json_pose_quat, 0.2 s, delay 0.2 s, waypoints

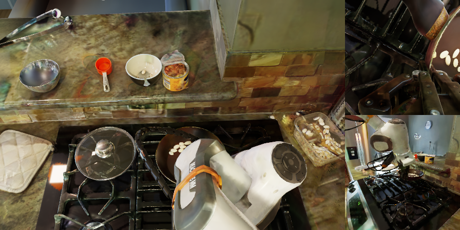R 487 -117 136, 33 24 -91, 76 50 41, 5. Camera 150 -3 873, 61 -1 -79, -3 -100 -1
{"arm": {"position": [0.487, -0.117, 0.136], "rotation": [0.092, 0.464, 0.861, 0.188], "gripper": 0.005}}

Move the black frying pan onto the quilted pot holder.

{"arm": {"position": [0.446, 0.023, 0.162], "rotation": [0.100, 0.433, 0.873, 0.200], "gripper": 0.000}}
